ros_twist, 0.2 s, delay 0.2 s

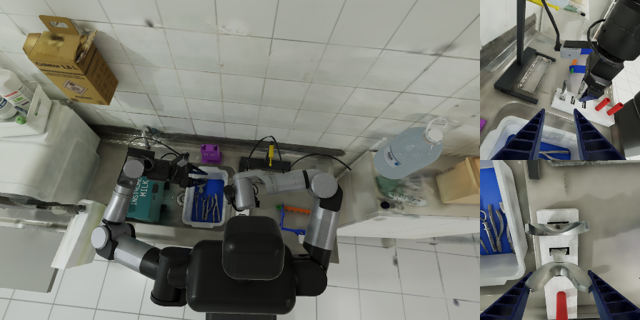R 261 -9 238, 8 -1 -100, -9 -100 1, 68. L 348 154 368, 1 -92 -39, -95 -13 29, 38. Camera 53 12 1326, 37 0 -93, 2 -100 1

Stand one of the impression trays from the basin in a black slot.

right_twist: {linear: {x: 0.000, y: -0.004, z: -0.025}, angular: {x: 0.00, y: 0.00, z: 0.00}}
right_gripper: {position: 0.027}
left_twist: {linear: {x: 0.000, y: 0.000, z: 0.000}, angular: {x: 0.00, y: 0.00, z: 0.00}}
left_gripper: {position: 0.039}
